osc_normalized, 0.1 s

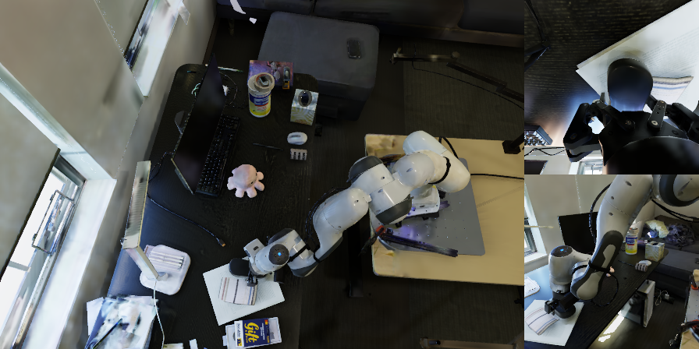R 653 344 21, 34 -2 -94, 6 100 0, 88. Camera 558 627 1514, 4 -44 -90, -100 -6 -1

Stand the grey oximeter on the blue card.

[-0.006, -0.001, 0.015, 0.000, 0.000, 0.000, -0.98]
